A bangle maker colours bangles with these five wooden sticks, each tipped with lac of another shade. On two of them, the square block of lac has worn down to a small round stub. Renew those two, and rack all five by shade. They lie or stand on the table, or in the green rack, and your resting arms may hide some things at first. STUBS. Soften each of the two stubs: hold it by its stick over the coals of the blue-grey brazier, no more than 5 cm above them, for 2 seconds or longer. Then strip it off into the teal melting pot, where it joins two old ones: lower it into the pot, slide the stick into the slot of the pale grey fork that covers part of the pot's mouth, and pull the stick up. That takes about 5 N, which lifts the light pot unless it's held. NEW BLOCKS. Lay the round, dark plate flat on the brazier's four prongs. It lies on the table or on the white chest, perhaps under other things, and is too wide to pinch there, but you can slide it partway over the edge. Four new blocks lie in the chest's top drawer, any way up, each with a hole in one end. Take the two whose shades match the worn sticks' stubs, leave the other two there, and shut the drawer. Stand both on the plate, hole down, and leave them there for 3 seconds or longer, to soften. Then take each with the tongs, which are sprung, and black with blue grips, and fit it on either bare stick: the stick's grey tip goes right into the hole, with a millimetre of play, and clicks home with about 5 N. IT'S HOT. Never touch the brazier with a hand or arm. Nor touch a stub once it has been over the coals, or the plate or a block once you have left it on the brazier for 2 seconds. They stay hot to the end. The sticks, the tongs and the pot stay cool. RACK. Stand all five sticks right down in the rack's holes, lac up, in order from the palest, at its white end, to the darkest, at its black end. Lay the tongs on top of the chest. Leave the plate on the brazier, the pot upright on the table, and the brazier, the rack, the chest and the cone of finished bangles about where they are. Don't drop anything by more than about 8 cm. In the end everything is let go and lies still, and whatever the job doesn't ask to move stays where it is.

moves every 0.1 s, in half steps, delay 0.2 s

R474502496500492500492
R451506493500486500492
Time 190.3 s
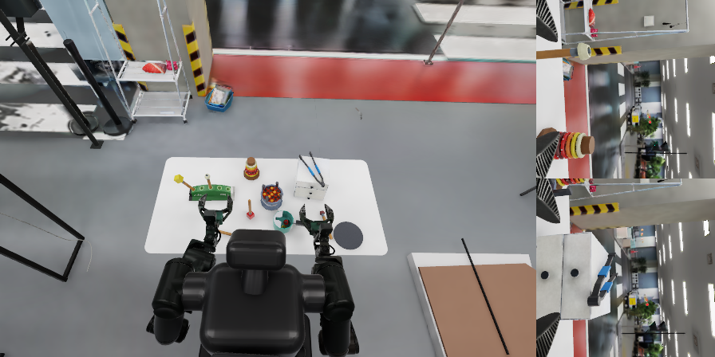C557 R560793416495501600600506505097e562776266 L444789425501504600600503499096e420779277

R434510489500482498482e546490502
R429512486501478498485e559488505
R425514485501476496490
R425514485500478498482
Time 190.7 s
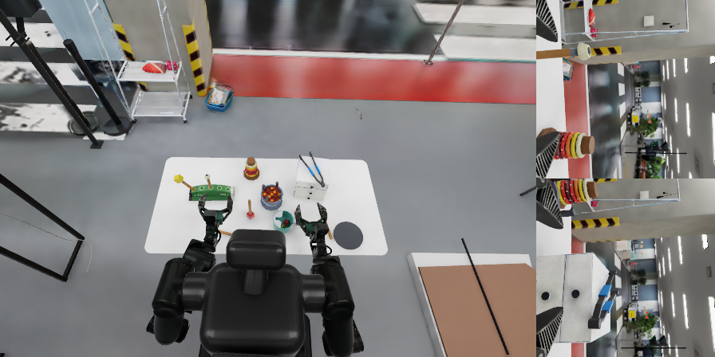C557 R550793414486500599599506514084e565775266 L444789425501504600600503499096e420779277

R425508487500478500486e527496512
R427510486500478498489e533496517
R451508491500486498500
R450506489502486500487
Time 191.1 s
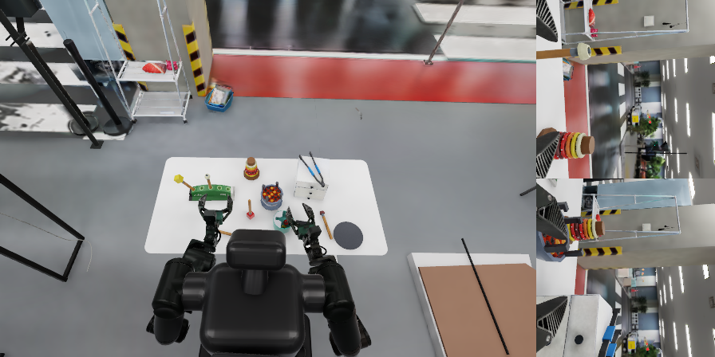C557 R535796411470500595595504530066e571774268 L444789425501504600600503499096e420779277

R437506486501480498488
R427510484500478498490e515500519
R453506490500486500500
R452506488502486500489
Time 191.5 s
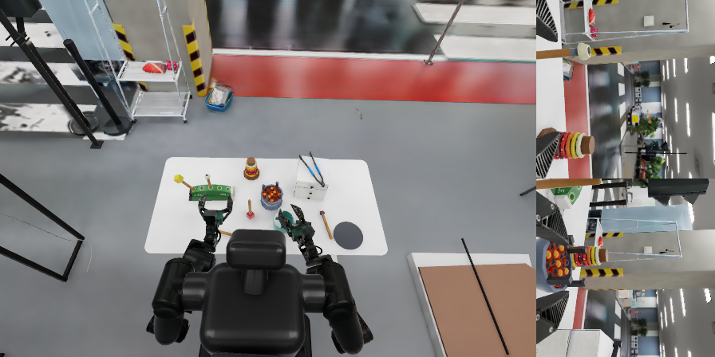C557 R523797409459500591591503541054e573774270 L444789425501504600600503499096e420779277

R439506485501480498490
R427508484500478498493
R455504490500486498500
R457504490502486500500
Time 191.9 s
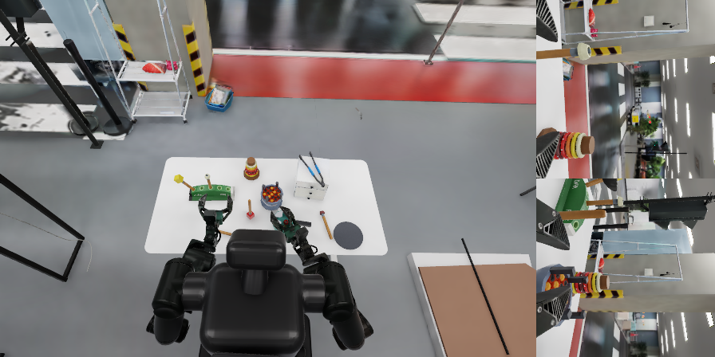C557 R512798406447499585585502553044e574775273 L444789425501504600600503499096e420779277

R450506489501484498500
R451506491500486498500
R459502493500488500500
R468502495500490500500
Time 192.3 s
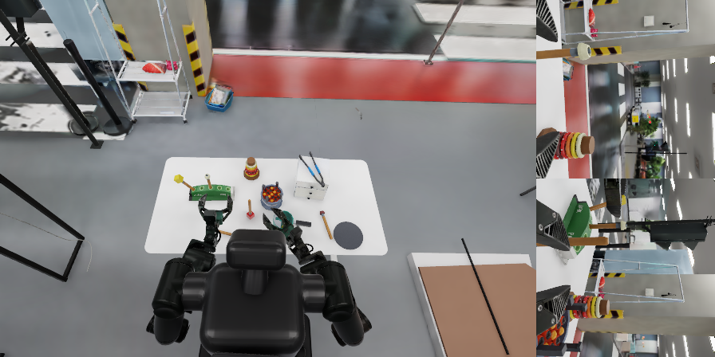C557 R502799403439500579579501561043e574776276 L444789425501504600600503499096e420779277

R475502498502492500500
R479502499502494500500
R482502500500494498500
R484500500e507500515
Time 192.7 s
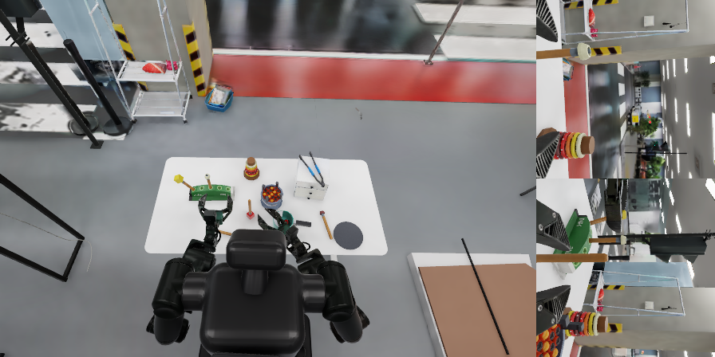C557 R496800402434499575575500566043e573776279 L444789425501504600600503499096e420779277

R484498500500494500500
R483498498502494500500
R485500499
R492502500
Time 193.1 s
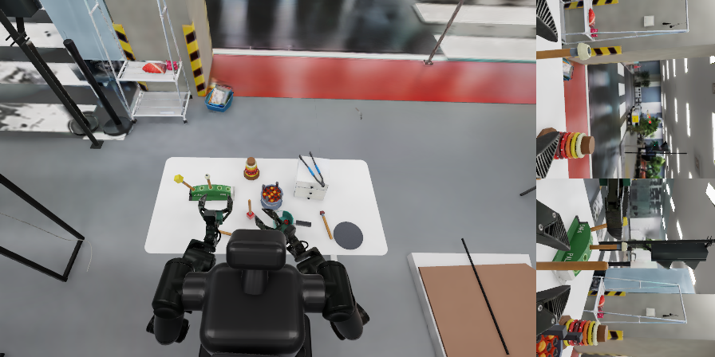C557 R493800402431500572572500569043e574777281 L444789425501504600600503499096e420779277

hold
hold
hold
hold
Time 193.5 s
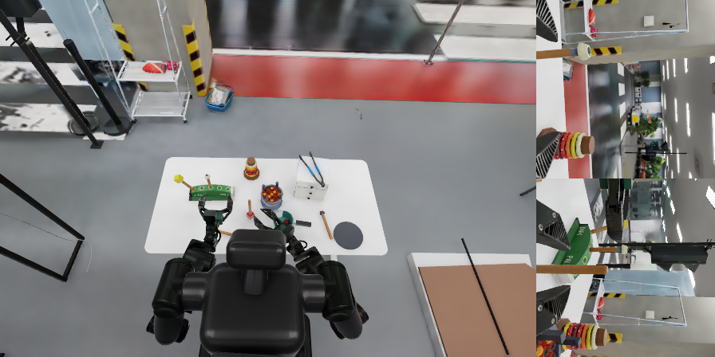C557 R491800402431500572572500569043e573777282 L444789425501504600600503499096e420779277

R489500513500498500500
R479500523
R472500531
R474502529
R480500521
R484500518e502500526
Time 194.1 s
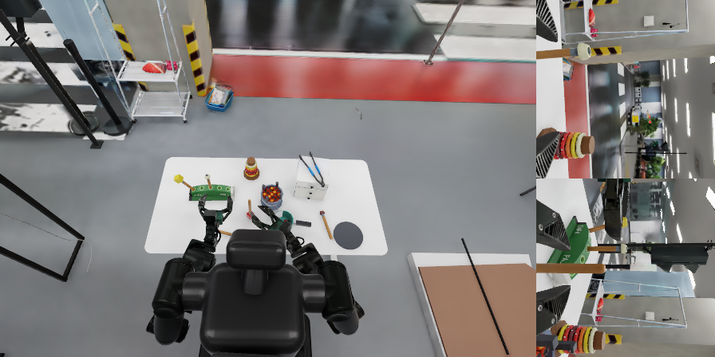C557 R487800407430500572572500570043e570778286 L444789425501504600600503499096e420779277

R483502516e504498528
R485500514
R491500506
R494500508
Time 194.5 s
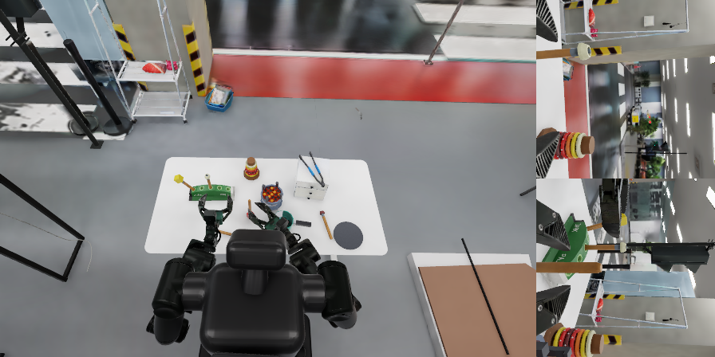C557 R484800410430500571571499570043e569779291 L444789425501504600600503499096e420779277

R492502508
R490500510e504498519
R490502510e507498523
R491500506
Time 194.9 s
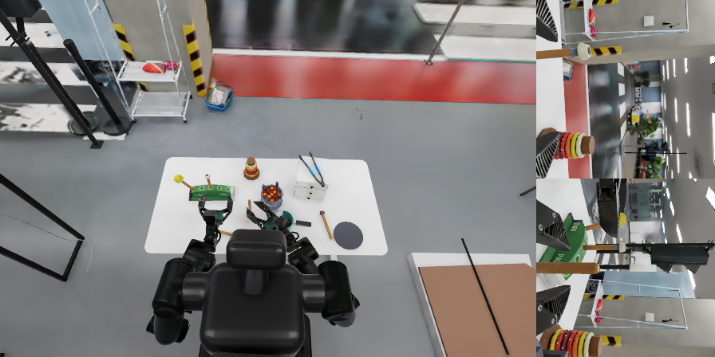C557 R482800412430500571571500570043e568779293 L444789425501504600600503499096e420779277

R497500503498498500460
R500502500498500500460
R500500500500500500468
R500500500500500500487
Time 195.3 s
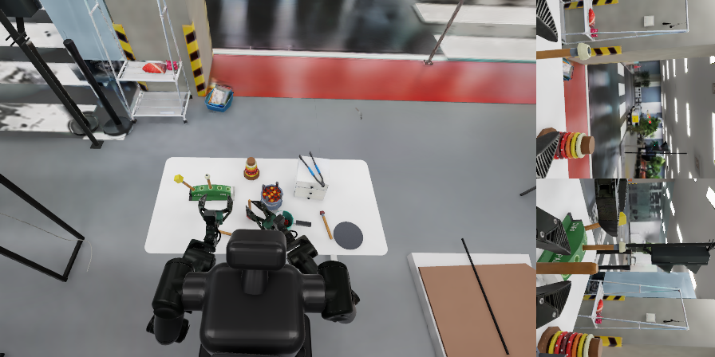C557 R481800413430500571571500570023e569779296 L444789425501504600600503499096e420779277

R500500500500500500487
R500500500500500500487
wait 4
R500484500 L505498495499502494494
R500468500 L508496490497504486494
R502448500 L514490480493506479483e469490489
R502440500 L517488476492508475486e460486487
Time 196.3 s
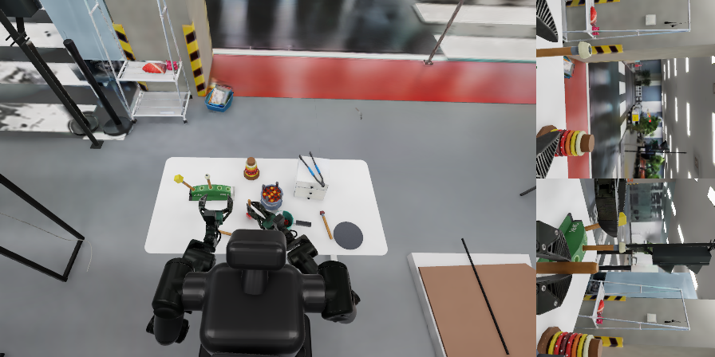C557 R481799413430501571571500570014e570778295 L444789425502504600600500498094e419778276

R504452509493504512490 L525484474494512473478
R508468519483508522490 L524488470491512469484
R510480524477510526490 L520484471491510469478
R510478526478510528490 L520482471491510471485e475486481
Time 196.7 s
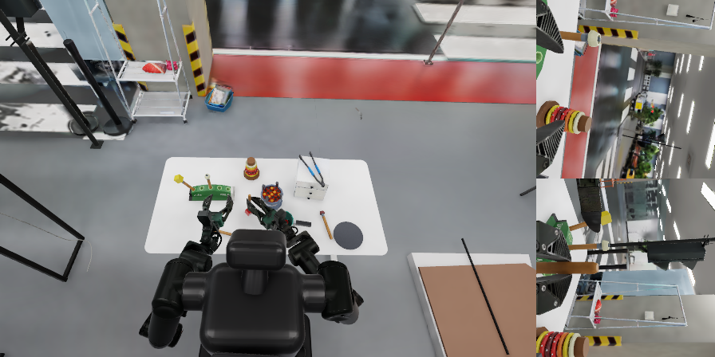C557 R481790415431500572572508569014e571778295 L449787420510509599597479492074e415776273

R513480530478510528490e492502510 L520482471491510471479e470484484
R513484532476510528490e497500515 L520480471491512471485
R512482534475508526490 L520478473491512469488
R512480534475508524490 L516476474491510471494
